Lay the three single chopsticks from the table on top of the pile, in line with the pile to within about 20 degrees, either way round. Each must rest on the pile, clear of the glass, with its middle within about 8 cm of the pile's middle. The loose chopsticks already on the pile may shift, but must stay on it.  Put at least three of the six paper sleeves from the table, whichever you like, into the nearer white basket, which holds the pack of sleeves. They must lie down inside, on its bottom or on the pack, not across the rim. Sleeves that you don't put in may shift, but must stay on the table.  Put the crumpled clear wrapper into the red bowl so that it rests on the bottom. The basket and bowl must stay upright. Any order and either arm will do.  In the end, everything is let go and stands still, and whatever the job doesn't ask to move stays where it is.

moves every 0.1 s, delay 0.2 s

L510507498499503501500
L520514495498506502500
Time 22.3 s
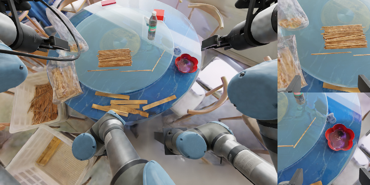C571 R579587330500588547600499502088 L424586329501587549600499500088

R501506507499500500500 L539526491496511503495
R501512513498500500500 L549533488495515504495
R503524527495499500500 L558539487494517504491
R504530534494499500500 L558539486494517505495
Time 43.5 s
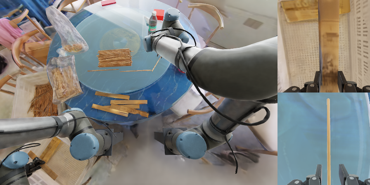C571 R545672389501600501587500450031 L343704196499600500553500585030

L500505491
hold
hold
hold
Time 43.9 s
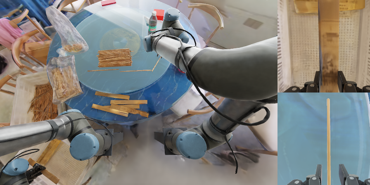C571 R545672389501600501587500450031 L343707189500600500547500588030

R500509500 L501514500
R500517500 L501528500
R500524500 L503552500
R500524500 L504566499
R500519500 L505577499
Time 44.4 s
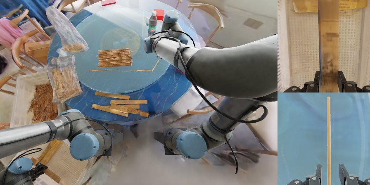C571 R545676389501600501587500450031 L342714189500600500547500588030

R500513500 L505576499
R500506500 L504575499
R500503500 L505574499
R500500500500500500492 L503559499
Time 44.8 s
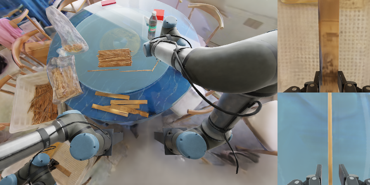C571 R545682389501600501587500450031 L344741189500600500547500588030

R500500500500500500492 L503544499
R500500500500500500486 L501527499
R500500500500500500494 L502523500
R500500500500500500478 L501512500500499500526
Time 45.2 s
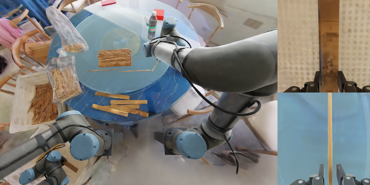C571 R545683389501600501587500450023 L345761188500600500547500588030

R500500500500500500483 L501505500500499500526
R500500500500500500483 L500500500500500500526
R500500500500500500493 L500500500500500500520
R500500500500500500493 L500500500500500500507
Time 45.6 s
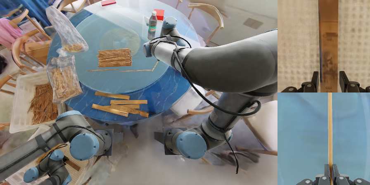C571 R545683389501600501587500450007 L345765188500600500546500589043

R500500500500500500493
hold
L500487500
L500474500
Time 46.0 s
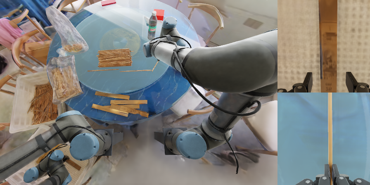C571 R545683389501600501587500450007 L345765188500600500546500589056

L500451500
L500438499
L499427499
L499427499
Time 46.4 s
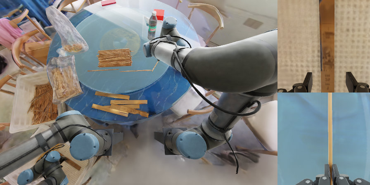C571 R545683389501600501587500450007 L345754188500600500546500589056

L499426500
L500426500
L500428510500502501500
L500431519500505501500
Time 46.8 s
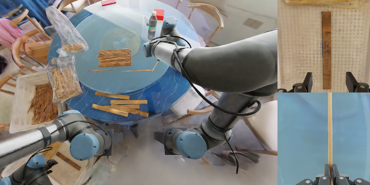C571 R545683389501600501587500450007 L345727188500600500546500589056

L499443539500514500500
L499453552500522500500
L501464564500527500500
L503467565500528500500
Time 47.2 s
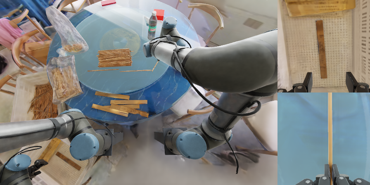C571 R545683389501600501587500450007 L345703197500600500556500583056

L506470567500527500500
L508470567500527500500
L512471567500527500500
L514472567500528500500
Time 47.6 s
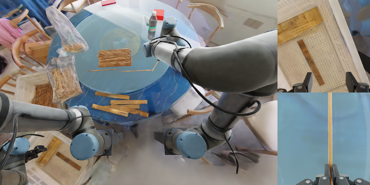C571 R545683389501600501587500450007 L346691221500600500581500559056

L520474565500528500500
L523475565500527500500
L529477563500527500500
L533479562500527500500
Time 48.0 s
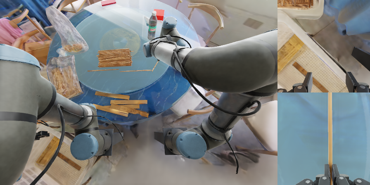C571 R545683389501600501587500450007 L352681246500600500596500527056

L539481559500527501496
L544484557500527500500
L549486553500527500495
L552488551500528500500
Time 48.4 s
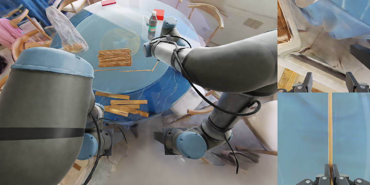C571 R545683389501600501587500450007 L365673268500600500600500492054

L556490546500526500500
L559492543500525500500
L562494538500523500500
L565496535500523500500
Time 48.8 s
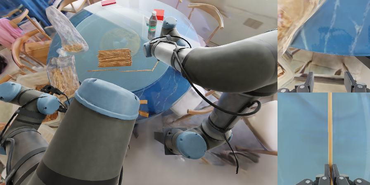C571 R545683389501600501587500450007 L384669286500600500591500459051

L568499528500523500500
L570500523500524500500
L571501515500523500500
L572501509500523500500
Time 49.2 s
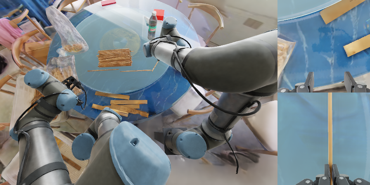C571 R545683389501600501587500450007 L409668299500600500575500434051

R500487500 L573502501500523500500
R500474500 L573501496500524500500
R493456501500504500493 L573502490500523500500
R487450502500508500493 L573502487500523500500
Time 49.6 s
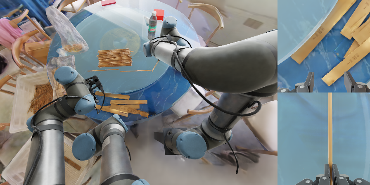C571 R546681388501600500587499450007 L435668301500600500552501414051

R463461503500515500493 L572503483500523500500
R443478503501519500493 L571502482500524500500
R427493503501523500493 L570502479500523500495
R426498503500523500493 L570502477500523500495
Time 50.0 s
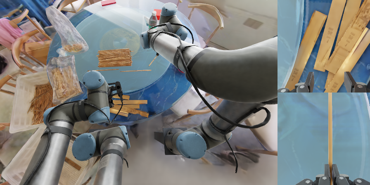C571 R537666389501600500579499439007 L462669296500600501524501403051

R426500503500523500493 L569502475500523500495
R425500502500523500493 L569502475500524500500
R426499502500523500493 L564510477500521500500
R425500503500523500493 L560518478500519500500
